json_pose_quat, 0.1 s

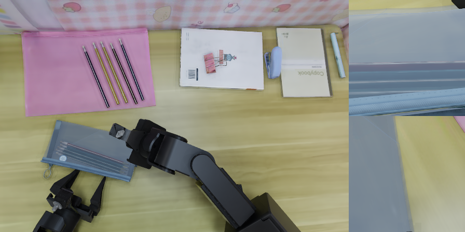R 460 30 20, 30 61 -73, 90 -43 1, 0. L 369 126 14, 80 -38 -47, -43 -90 1, 65. Camera 403 -47 624, 17 -7 -98, -6 -100 6
{"right": {"position": [0.460, 0.030, 0.020], "rotation": [0.191, -0.787, -0.498, -0.311], "gripper": 0.000}, "left": {"position": [0.369, 0.126, 0.014], "rotation": [0.117, 0.837, -0.186, 0.501], "gripper": 0.065}}

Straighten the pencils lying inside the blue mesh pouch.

{"right": {"position": [0.465, 0.030, 0.028], "rotation": [0.203, -0.769, -0.524, -0.304]}, "left": {"gripper": 0.066}}
